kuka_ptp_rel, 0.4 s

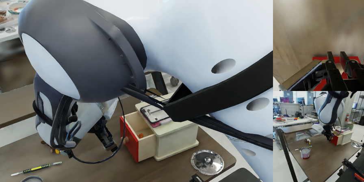R joints 32 47 -26 -111 -4 148 112, 588 4 67, -4 -36 -93, 100 -8 -1, 20. Camera 23 259 732, 68 -41 -60, -51 -86 0

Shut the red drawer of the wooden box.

PTP_REL {A1 -0.04, A2 -0.15, A3 -0.02, A4 -0.20, A5 0.34, A6 0.21, A7 -0.03}
GRIP(5.8)
